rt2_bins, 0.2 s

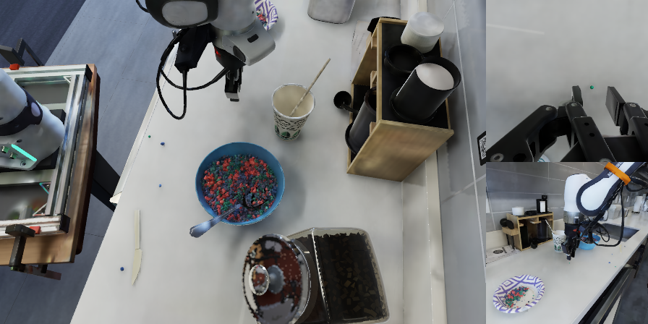R 518 20 41, 0 0 -100, 16 99 0, 31. Camera 512 -469 651, 2 45 -90, 100 -7 -1

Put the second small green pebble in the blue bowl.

0 128 128 122 128 128 128 167
